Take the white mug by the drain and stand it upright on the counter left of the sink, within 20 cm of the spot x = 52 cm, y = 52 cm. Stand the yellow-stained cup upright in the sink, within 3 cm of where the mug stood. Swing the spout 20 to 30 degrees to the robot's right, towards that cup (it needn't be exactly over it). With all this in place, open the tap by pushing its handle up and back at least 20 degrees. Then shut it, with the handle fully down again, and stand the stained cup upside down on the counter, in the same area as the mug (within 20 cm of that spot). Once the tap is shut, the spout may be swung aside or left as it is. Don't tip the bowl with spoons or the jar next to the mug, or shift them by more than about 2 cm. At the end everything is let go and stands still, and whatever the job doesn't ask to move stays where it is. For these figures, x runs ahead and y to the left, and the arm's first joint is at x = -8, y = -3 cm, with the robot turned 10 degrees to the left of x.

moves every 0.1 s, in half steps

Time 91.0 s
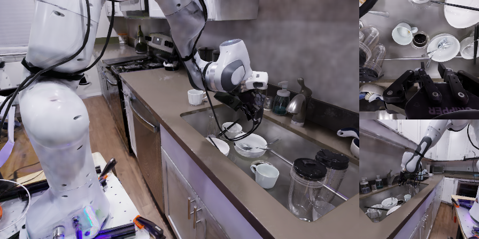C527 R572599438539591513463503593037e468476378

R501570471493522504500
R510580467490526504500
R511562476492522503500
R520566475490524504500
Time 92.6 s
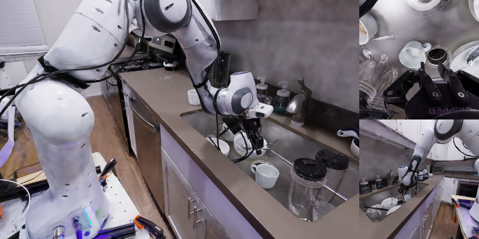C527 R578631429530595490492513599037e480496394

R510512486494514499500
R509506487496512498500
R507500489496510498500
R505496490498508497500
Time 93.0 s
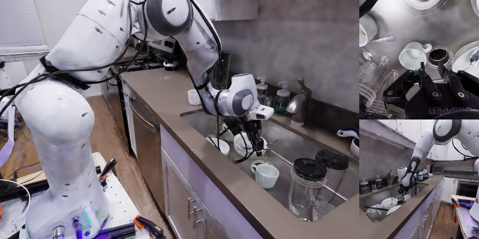C527 R579633429529595488494514599037e481498395

R504494488498508497500
R504492488498508497500
R501492487498508497500
R501494490498506497500
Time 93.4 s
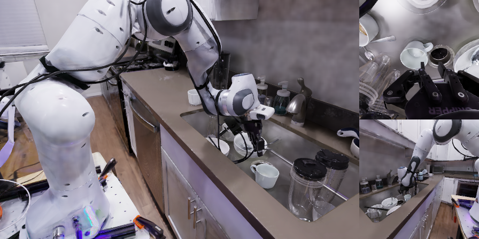C527 R580633428530595487496514599037e480499395

R498496494
R497498495
R495500496
R495502496
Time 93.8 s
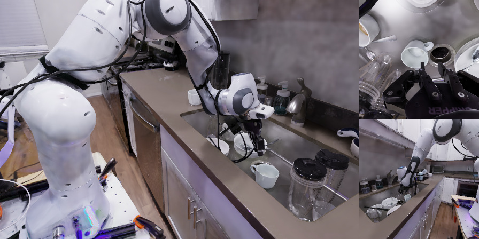C527 R580632428530594486498515599037e480499396

R495502496
R496500498
hold
hold
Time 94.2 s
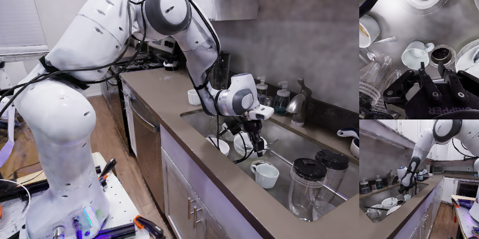C527 R579633427530594486498515599037e480499396

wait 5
R511524498
R521552496503500501500
R528566496
R537578498504498500500
R541576505506498498500
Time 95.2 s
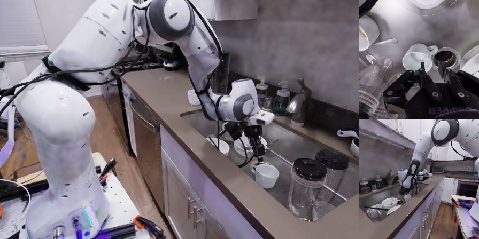C527 R580638425529594485498516599037e482502396

R539570509506498498500
R534552512506498498500
R530544514506498498500
R529538515506498498500
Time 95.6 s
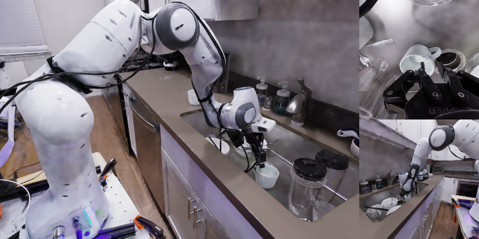C527 R583645424530594486498516599037e485508397

R526536514506498501500
R525536513
R524536511
R523530509
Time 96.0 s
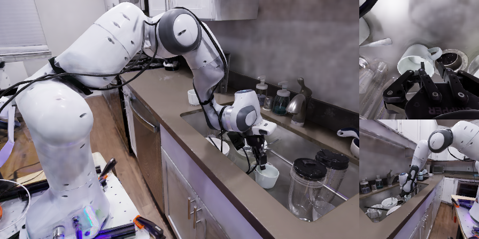C527 R584648424530594486498515599037e486511397

R521530510
R521532510
R519530512
R517526513
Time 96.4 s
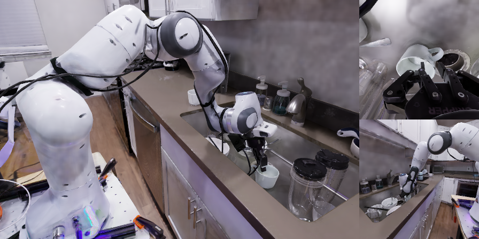C527 R585650424530594486498515599037e487512397

R517522513
R515518512506498501500
R515516512506498501500
R513514509
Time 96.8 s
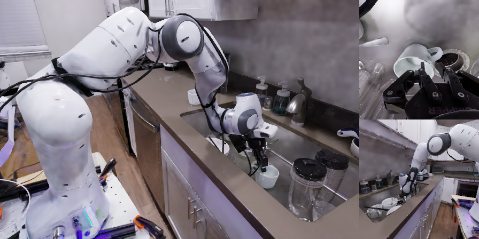C527 R586652425529595487498514599037e488514397

R509512506
R505506504
R502502503
hold
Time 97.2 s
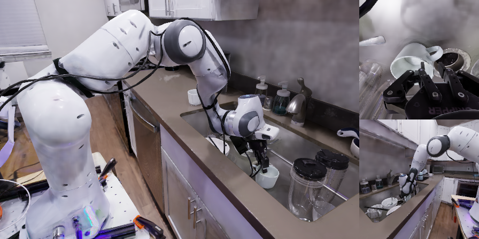C527 R587653426529595488497513599037e489516396

R498496501
R497496499
R496498498
R496498498
R496498498
R496498498
R496498498
R496498498
R496498498
R496498498
R496498498
R496498498
R496498498
R497498499
R497496499
R499496498
R499496498499500498463
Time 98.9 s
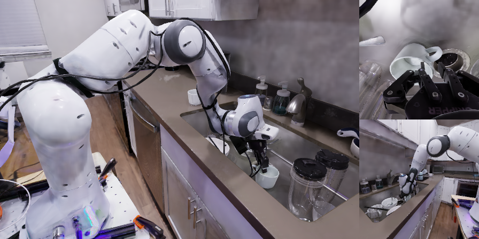C527 R587653426529595488497513599036e489516396

R499496498499500498463
R499496498499500498466
R500498500500500500476
R502498499500502500485
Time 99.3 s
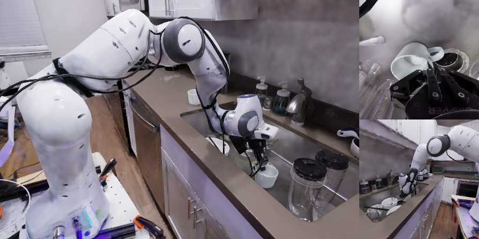C527 R586653426530595488497513599007e489516397

R502500499500502500493
R500502500500502500494
R500502500500502500494
hold
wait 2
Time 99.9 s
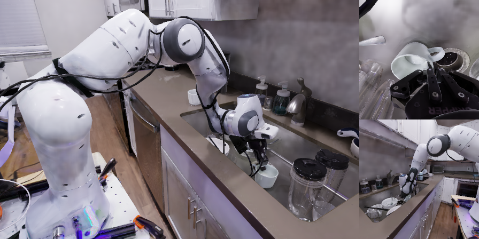C527 R587652426530595488497513599006e489515397

hold
R492472495502500496494
R483442492503500493494
R475402490505500490494
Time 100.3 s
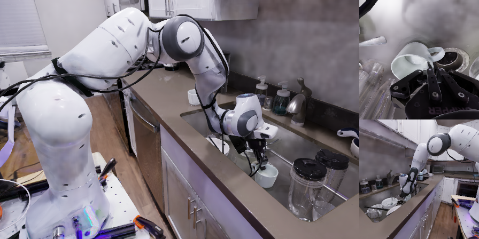C527 R586650425531594489498512599006e487513397

R467366490505498490494
R459340495504498491494
R451324498505498492494
R436324507
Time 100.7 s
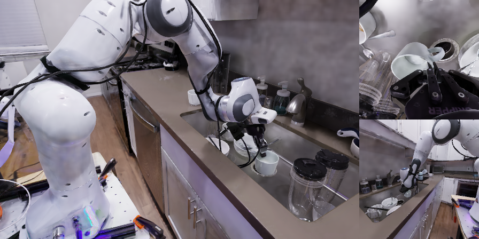C527 R583630426537593491499510600006e479498395

R424330515501498502494
R411342523497496507494
R405348529495492508494
R399364545496480505494
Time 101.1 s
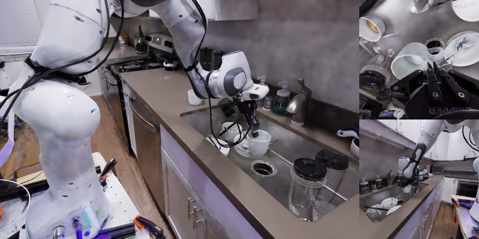C527 R572609431536593493497509600006e467482390

R393378556495468503494
R399410557497464502494
R409434555496462500494
R420452553496462500494
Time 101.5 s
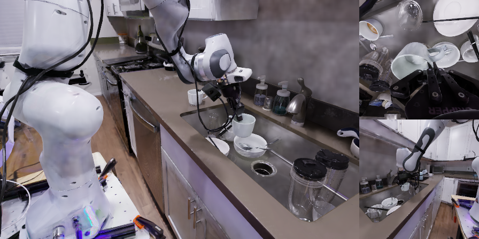C527 R559598441536593497484509598006e458473384

R445464537496468500494
R447470540497470499494
R448474545496470498494
R441476556498466497494
